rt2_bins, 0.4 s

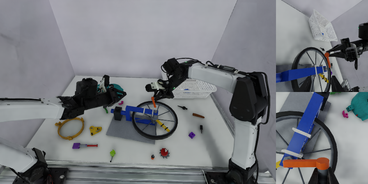R 354 -92 163, 6 53 -85, 96 21 20, 15. L 298 86 226, 61 -73 -31, -28 -57 77, 25. Camera -174 11 666, 75 0 -66, 2 -100 2

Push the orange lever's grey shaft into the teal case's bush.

0 114 164 147 144 131 120 255 119 112 132 108 138 125 190
